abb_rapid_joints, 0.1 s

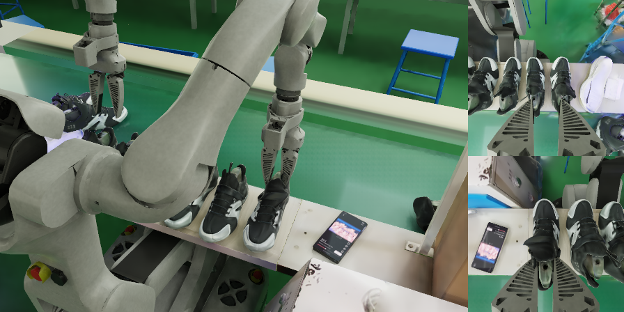R joints 52 -15 -173 -83 -6 64 11, 430 -271 108, -17 0 -99, 0 100 0, 31. L joints -50 26 157 -73 -31 -76 -64, 434 235 203, -22 0 -98, -1 100 0, 57. Camera -315 -463 833, 71 30 -64, 38 -92 0
T_ROB_R: MoveAbsJ [52.0,-15.0,-172.8,-83.0,-5.8,64.2,11.5], vmax, fine, tool0;
T_ROB_R: g_MoveTo 31.0;
T_ROB_L: MoveAbsJ [-50.2,26.2,156.5,-72.6,-31.1,-75.9,-64.3], vmax, fine, tool0;
T_ROB_L: g_MoveTo 56.9;

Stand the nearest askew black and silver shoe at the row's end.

T_ROB_R: MoveAbsJ [50.6,-18.1,-171.1,-83.4,-5.2,63.3,15.2], vmax, fine, tool0;
T_ROB_R: g_MoveTo 11.8;
T_ROB_L: g_MoveTo 58.6;
